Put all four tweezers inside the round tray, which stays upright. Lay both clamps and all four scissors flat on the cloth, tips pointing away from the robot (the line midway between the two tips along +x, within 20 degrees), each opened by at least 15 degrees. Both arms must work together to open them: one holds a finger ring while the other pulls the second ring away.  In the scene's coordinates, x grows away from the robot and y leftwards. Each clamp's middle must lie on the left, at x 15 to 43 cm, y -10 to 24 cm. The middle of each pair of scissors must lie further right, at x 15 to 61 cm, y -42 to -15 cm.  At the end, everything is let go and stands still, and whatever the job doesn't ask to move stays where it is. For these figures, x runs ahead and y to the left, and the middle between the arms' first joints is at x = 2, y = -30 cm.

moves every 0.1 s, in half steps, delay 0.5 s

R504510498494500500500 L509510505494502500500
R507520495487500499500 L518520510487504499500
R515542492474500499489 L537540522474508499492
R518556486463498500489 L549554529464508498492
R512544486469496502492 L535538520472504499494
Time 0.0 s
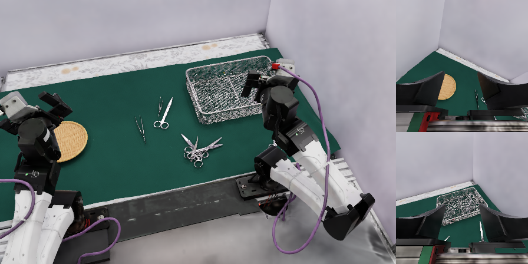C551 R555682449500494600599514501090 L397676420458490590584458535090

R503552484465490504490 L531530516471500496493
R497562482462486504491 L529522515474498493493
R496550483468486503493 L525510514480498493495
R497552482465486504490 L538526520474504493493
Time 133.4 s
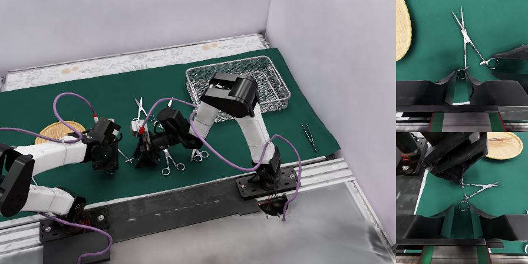C551 R449747419410536477477503597042 L432750414497586552600499507026

R493478505502500507500 L509482508508500494490
R488454508505500512500 L517460523519500487490
R493418517508502521500 L520430531523500486490
R494384524513504530500 L521400545532498485490
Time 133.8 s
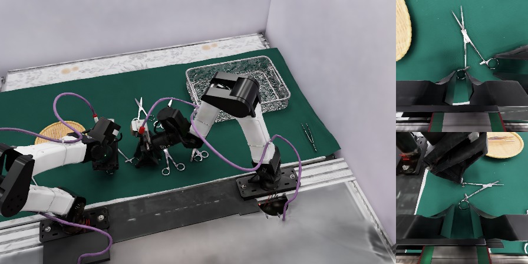C551 R450747419410537477477504597042 L432750414497586552600499507026

R518384531512514526500 L519410548531496490490
R535398536510522519500 L516424549526496491490
R539426532505524512500 L511446542521494494490
R547448531502526507500 L508456539518494497490
R552460532500526503500 L510454543521494497490
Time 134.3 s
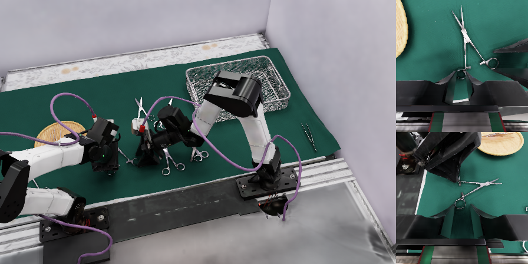C551 R452746420410539478479505598042 L433748412502585552600494505027

R563460537499528502500 L510452546522494496490
R537454530502520507500 L510456543522494496490
R536454529503520508500 L505468534518494497490
R542462529502520504500 L501480523513496498490
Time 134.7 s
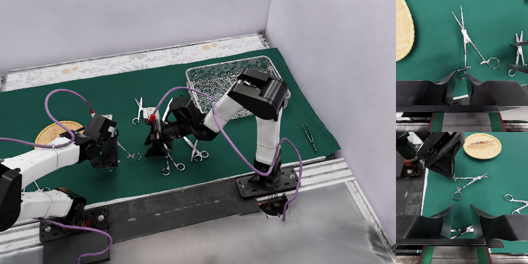C551 R460737424408538488489503599042 L434744413504584554600492505027

R560466532500524503500 L501488514507498498490
R539458532503518505500 L502492510
R539460529503518505500 L493496499
R542468529502518501500 L484500491499504502490
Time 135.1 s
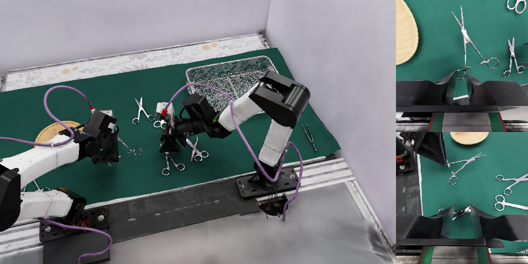C551 R472737428410545499503506600042 L435740416505581558599491505027

R560470534500524500500 L475504483496508502490
R540468530505518504500 L477510480492508503490
R542470529504516501500 L465522464486514507490
R547476528503516497500 L456530448479522511490
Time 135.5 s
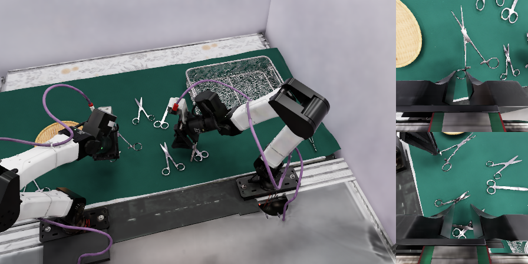C551 R483736432414550509515508599042 L435738418504579562599490506027

R562476536501522496500 L441534437477526511490
R540468533507514501500 L453540438477524511490
R539468532510512501500 L456552429471528512490
R542470534508512499500 L455554424468534512490
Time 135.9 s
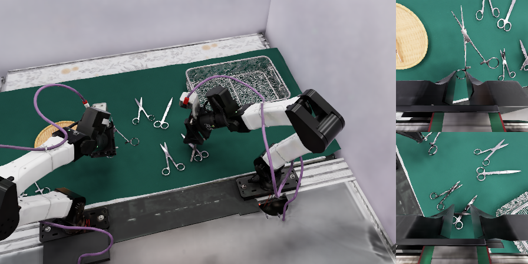C551 R494735436418554518528511595042 L433734420505575566599488507027

R555466543508516497500 L445554417467536513490
R535460542513510501500 L459548429471530509490
R531456541513506501500 L476556431472534507490
R534452546514506499500 L484564433472536505490
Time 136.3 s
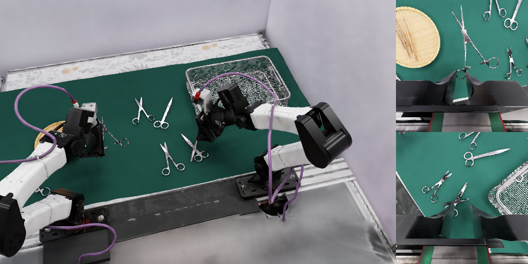C551 R506736439425561525542513590042 L425732418505575566599491504027

R549450554514512499500 L479568433472534505490
R530448550517508502500 L486558443476528503490
R531452546517506499500 L501560453480526498490
R538454547515508498500 L513566458483522495490
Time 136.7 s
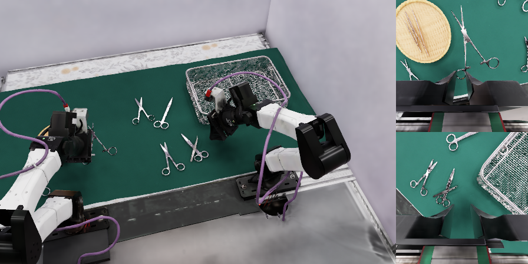C551 R518738441434569531554514583042 L415734412503579561600497498027

R547452552517512496500 L515568462484518494490
R557454556515520492500 L514562472488512492490
R561458551515520486500 L514550481491512492490
R551462551515516486500 L515542486494510492490
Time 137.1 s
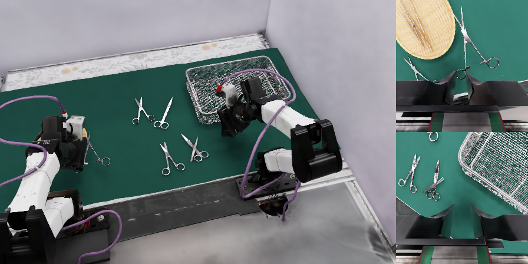C551 R528738444443574535565514575042 L410738408504582556600502491027

R563464550513516488500 L515538483492510493490
R570466548513514488500 L516536482491510492490
R582466549513516488500 L514536481491508492490
R585466546515514489500 L516536479491508492490
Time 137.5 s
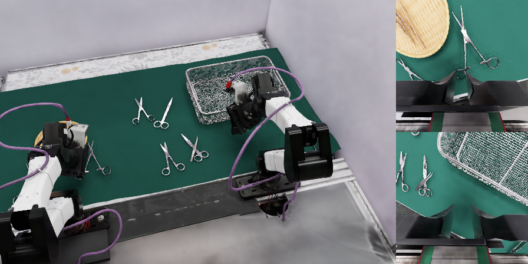C551 R538737445452578539574513566042 L410744405506585553599502487027

R586466544514510491500 L517534478491508492490
R589468541514510491500 L517532478489508491490
R561466543517500493500 L517530478488508492490
R559468539517500493494 L515530476488508492490
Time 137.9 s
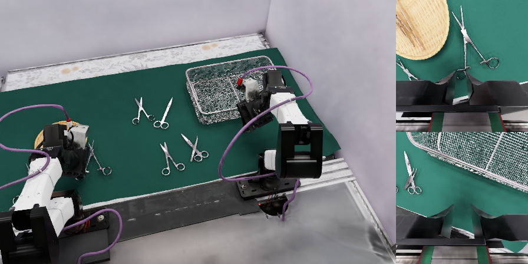C551 R550736446462583541583511555042 L410745406506584554599502486027

R566468537515502492494 L514526478490508494490
R584468534515508492500 L510516485494506495490
R569470539515504492500 L507506492497504497490
R570470535515502492500 L501502496
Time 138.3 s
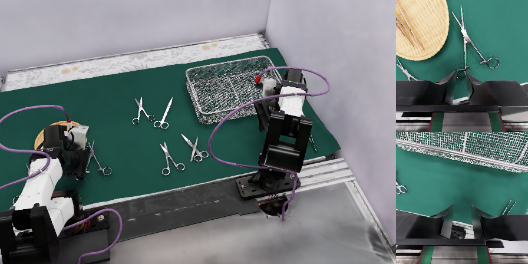C551 R564736445472587541591509541042 L410746406506584554599502486027

R576472529514504491500 L501502496
R592472525512510489500 L500502497
R578474529513508488500 L498502496
R571474531512504486495 L498502496497500500517
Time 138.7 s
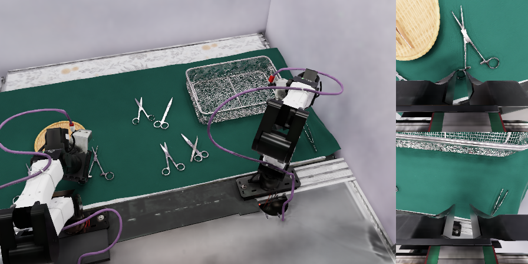C551 R575735443477589540594510532037 L411749403510585551598499483027

R568476528512502486495 L500502497497500500517
R574478528510504485500 L500502497498500499517
R573480527510504485500
R564480530510502485500
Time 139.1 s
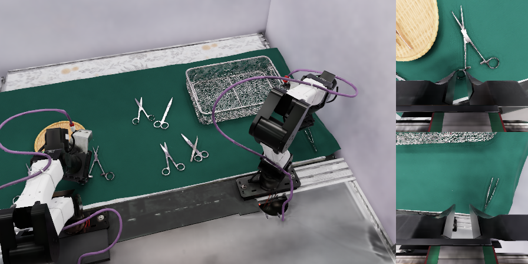C551 R584735441481590538597511523037 L412749403511585551598499482027

R559480530512500484500
R552480532512500484500
R549480532513498485500
R550480534513498485500
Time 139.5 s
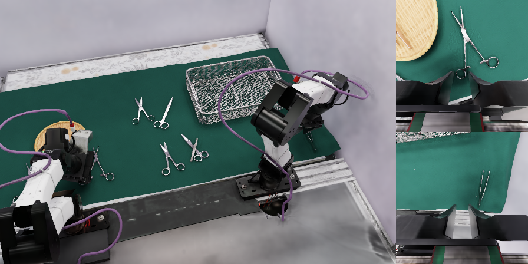C551 R591734439483591537598511518032 L412750403511586551598498482043

R553480533513500485500
R553480533512500484500
R548480534513498485500
R543480535513496485500
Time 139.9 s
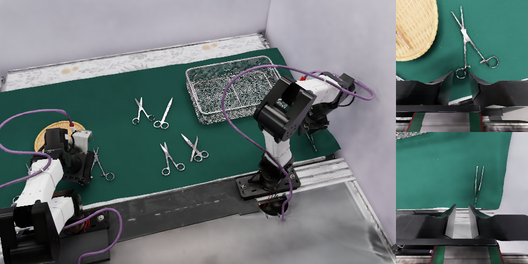C551 R594734438485592536598511514032 L412750403511586550598498482043

R541482536513496485500
R536482537513496485500
R536482537515496486500
R536480537515496486500
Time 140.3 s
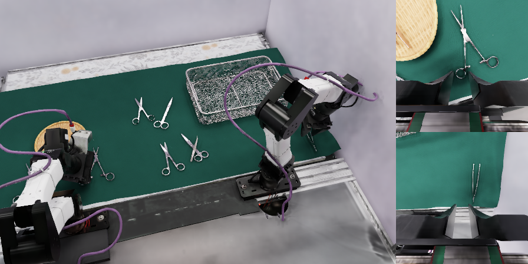C551 R597734437486593535599511512032 L412750403511586550598498482043

R533482535515496486500
R525488530512496489500
R516494522509496492500
R508496515505498497500
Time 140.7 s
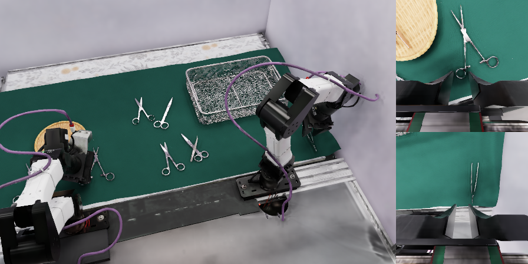C551 R598734437486593535599510511032 L412750403511586550598498482043

R503498508
R499498504
R496500502
R494500500
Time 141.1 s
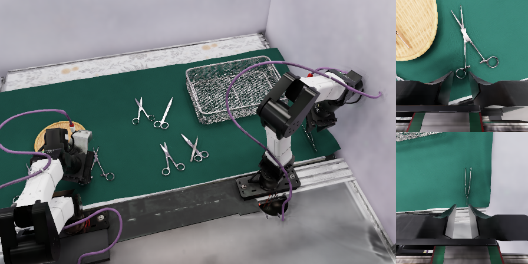C551 R601732440491592538599505513032 L412750403511586550598498482043

hold
hold
hold
hold
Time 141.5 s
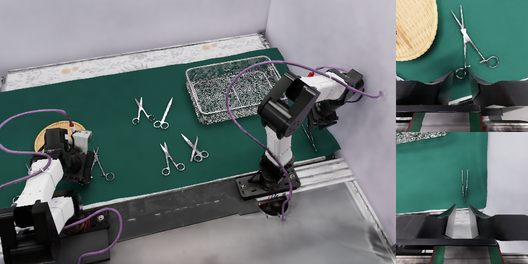C551 R603732441492591540599503513032 L412750403511586550598498482043

R500516503 L499486507509500502500
R502532507 L498474514516500503500
R505558512 L497446519523500504500
R505580515 L497422521527498505500
R501574511 L498428517520498504500
R508560509 L524432524513500503500
R513548509503506497500 L553444525503500503500
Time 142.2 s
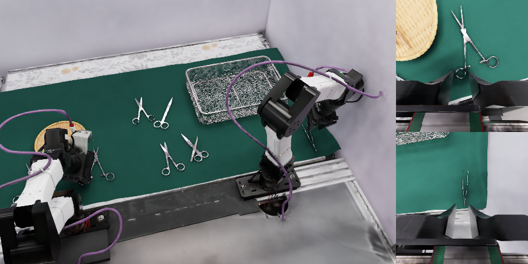C551 R603732442492591540599503513032 L412749403511585551598498482043

R500500500500500500500 L500500500500500500500
R500500500 L500500500500500500500
R495492496 L477502501504490501500
R498494499 L512492505504510501500
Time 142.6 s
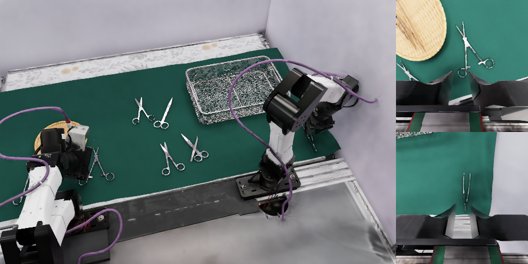C551 R602740443489592538599506516032 L411742405509579561598502482043

R500494497 L510492506503508503500
R501494498 L499492507
R501496498 L499492507
R500496500 L498492506
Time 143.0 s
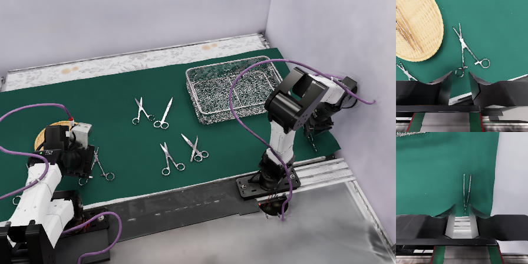C551 R602742444489592538599506516032 L414741405510580559598501481043

L496492507
L498492506
L499492507
L499492507
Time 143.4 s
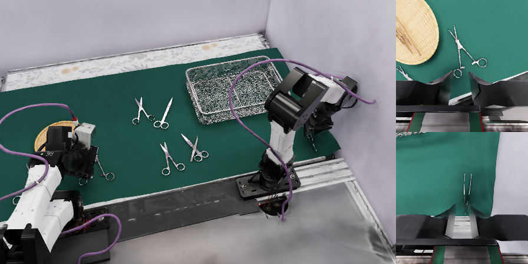C551 R602741443488592538599506516032 L416741405513580559597502476043

L499492507
L499492507
L499492507
R504498501501504496500 L521482513
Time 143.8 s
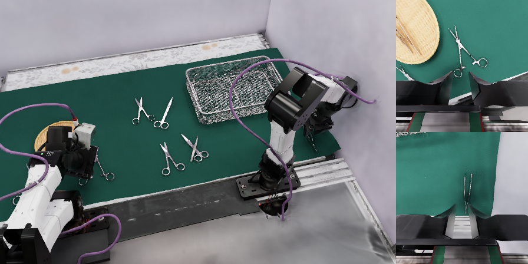C551 R602741443488592538599507516032 L415741405512580559597502476043

R504498501504506493500 L539472519
R507500501505510488500 L565472526500500497496
R507504498502514486500 L574478531497494497500
R502514491499516486500 L574486533494488498500
R496522486495512490500 L550490528498484499500
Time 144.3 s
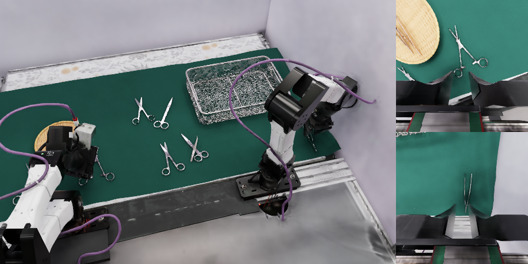C551 R602741443488592538599507516032 L415741405512580559597503476043

R498526485496514489500 L550488531501482498500
R501526487496518486500 L556486533504484498500
R502528489496520483500 L576484538501488498500
R502524489496516486500 L560488532503490497500
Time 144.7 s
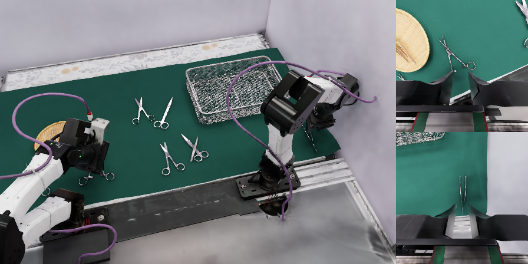C551 R604738445495590543599500512032 L427738407516582555595502468040

R506530490496514489500 L557490529503488497495
R508540488494512492500 L560486529503488497495
R505550488494508495500 L577484533498492499500
R502544489494506495500 L561490527500494497500
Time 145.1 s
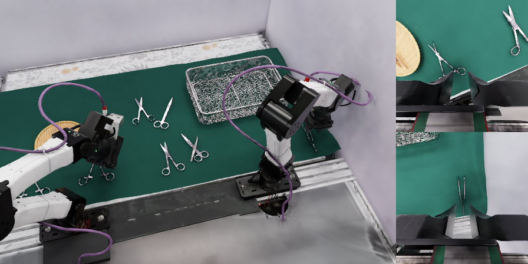C551 R603739445502590544600494507032 L437737411514584552595502470040

R501544487494504498500 L557490526500492497500
R501542487493504499500 L557492523500492500500
R498542487492504501500 L575490526496494502500
R496540486492504501500 L556494518496496502500
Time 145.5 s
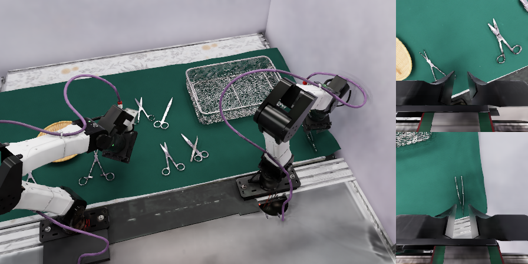C551 R604741445509589545599489501032 L447736414513585550596502471035

R493538483492504501500 L551496515495494503500
R493536483492504501500 L548498513493494505500
R493538483492502501500 L565496517492496506500
R493536483490502502500 L547500510495496506500
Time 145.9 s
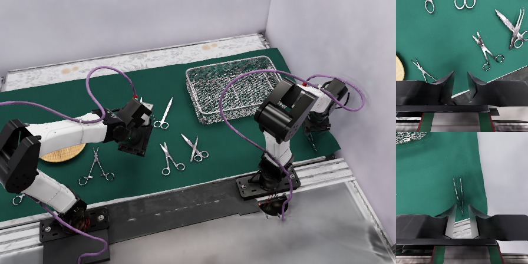C551 R605743445511588546599487501032 L459735419515586550596500472035

R492534482490502502500 L542500507493496508494
R492532482490502502500 L543500509492496509494
R492528482492502501500 L558498516491496508500
R492528482490502502500 L543502509492498509500
